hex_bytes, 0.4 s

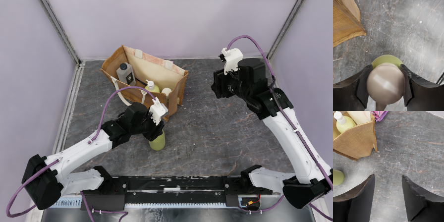R 182 636 477, -37 51 78, 90 0 43, 43. L -56 819 385, 63 64 44, 57 0 -82, 47. Camera 979, -2 87 50, 100 2 0

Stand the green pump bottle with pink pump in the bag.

8008008008008008007E59AB7A56488407FF7D5FC4
